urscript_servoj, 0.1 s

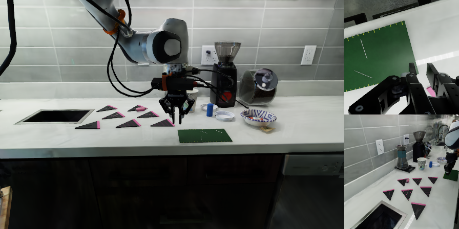R joints 0 28 9 -101 -9 130 -26, 654 97 60, 2 -3 -100, -66 75 -3, 22. Camera 261 -426 351, 53 76 -38, 82 -58 0
servoj([0.0086, 0.4812, 0.1646, -1.7712, -0.1609, 2.2717, -0.4460])
rq_move(190)

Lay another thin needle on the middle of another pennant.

servoj([-0.0611, 0.5642, 0.1786, -1.6356, -0.1368, 2.1996, -0.6452])
